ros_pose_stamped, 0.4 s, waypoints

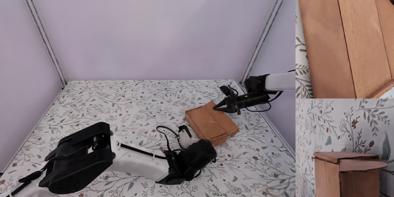R 436 -289 77, 13 86 -49, 16 -51 -85, 1. L 259 -199 49, 72 -58 -38, 0 -55 83, 38. Camera -91 8 578, 77 2 -64, 2 -100 -2
right_pose: {position: {x: 0.4360, y: -0.2893, z: 0.0771}, orientation: {x: -0.862, y: -0.036, z: -0.094, w: 0.496}}
right_gripper: {position: 0.0008}
left_pose: {position: {x: 0.2593, y: -0.1990, z: 0.0487}, orientation: {x: 0.811, y: 0.183, z: 0.346, w: 0.435}}
left_gripper: {position: 0.0384}

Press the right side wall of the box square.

right_pose: {position: {x: 0.4360, y: -0.2895, z: 0.0769}, orientation: {x: -0.862, y: -0.036, z: -0.094, w: 0.496}}
right_gripper: {position: 0.0000}
left_pose: {position: {x: 0.2604, y: -0.2015, z: 0.0557}, orientation: {x: 0.805, y: 0.192, z: 0.344, w: 0.443}}
